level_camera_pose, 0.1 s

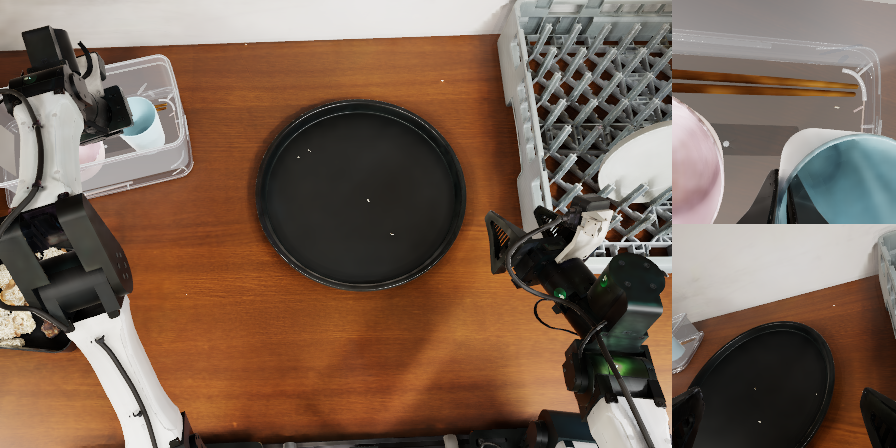R 248 695 282, -38 27 88, 88 41 25, 89. L -367 808 499, -2 92 40, 95 -11 30, 6. Camera 893, 0 93 37, 100 0 0
R562674321462527588588541525089 L408702375498592540595489530006

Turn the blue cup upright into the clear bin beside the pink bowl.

R562674321462527589588541525090 L408702374498592540594489532000
